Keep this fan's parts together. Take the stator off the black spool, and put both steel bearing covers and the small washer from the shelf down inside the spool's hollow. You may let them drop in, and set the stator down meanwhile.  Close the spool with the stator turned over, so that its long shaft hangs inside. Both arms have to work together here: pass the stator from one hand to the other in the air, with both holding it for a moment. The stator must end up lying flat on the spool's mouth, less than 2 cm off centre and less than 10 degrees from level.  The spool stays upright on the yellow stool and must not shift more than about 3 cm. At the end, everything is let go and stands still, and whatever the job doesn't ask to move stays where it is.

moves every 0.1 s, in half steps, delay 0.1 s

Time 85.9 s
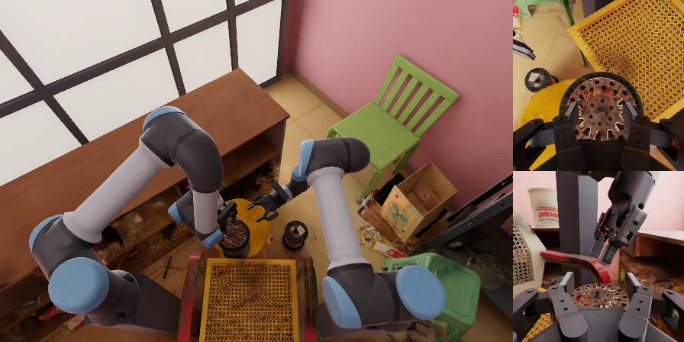C559 R498816383417500444444500583060 L476817368536590475441500419050

hold
hold
hold
hold
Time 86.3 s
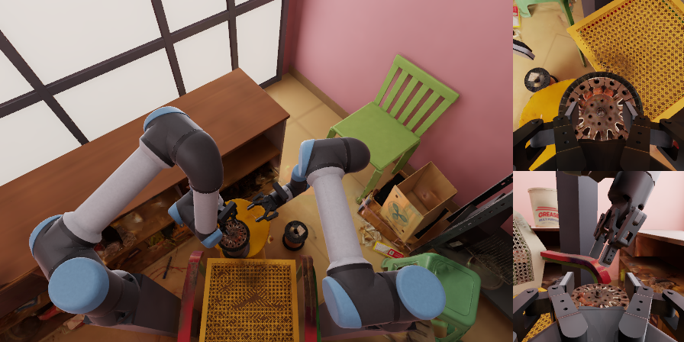C559 R498816383417500444444500583060 L475817368535590475441500419050

hold
hold
hold
hold
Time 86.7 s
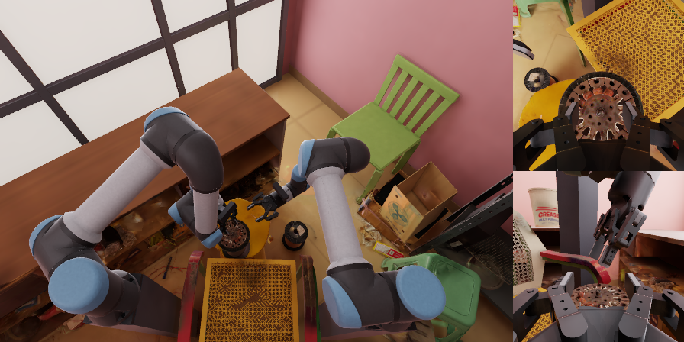C559 R498816383417500444444500583060 L475817368535590475441500419050

done
